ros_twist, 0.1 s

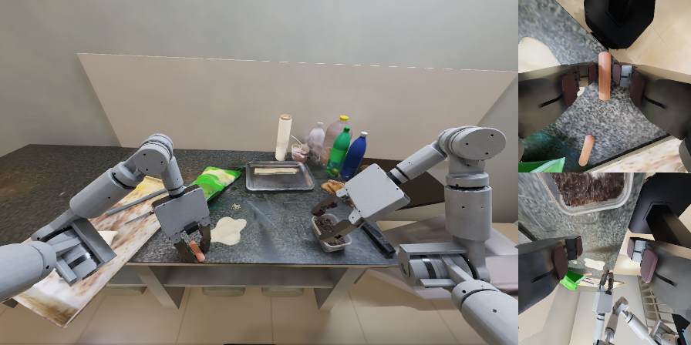R 478 -249 140, 1 58 -82, -100 0 -1, 100. L 431 217 12, -14 -12 -98, -64 77 0, 46. Base. Camera 61 1 691, 80 -2 -60, 0 -100 4

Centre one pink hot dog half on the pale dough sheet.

right_twist: {linear: {x: 0.000, y: 0.000, z: 0.000}, angular: {x: 0.00, y: 0.00, z: 0.00}}
right_gripper: {position: 0.101}
left_twist: {linear: {x: 0.000, y: -0.011, z: -0.007}, angular: {x: -0.03, y: 0.00, z: 0.00}}
left_gripper: {position: 0.018}
cmd_vel: {linear: {x: 0.000, y: 0.000}, angular: {z: 0.00}}
